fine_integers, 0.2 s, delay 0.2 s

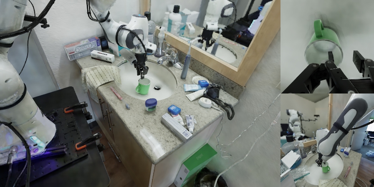R 585 165 -19, 2 -5 -100, -2 100 -5, 41. Camera 177 -518 597, 37 62 -70, 87 -50 1
58484,16509,-1941,-299,31211,-720,4051

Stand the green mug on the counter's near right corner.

59234,16528,-5236,-281,31061,-687,4021
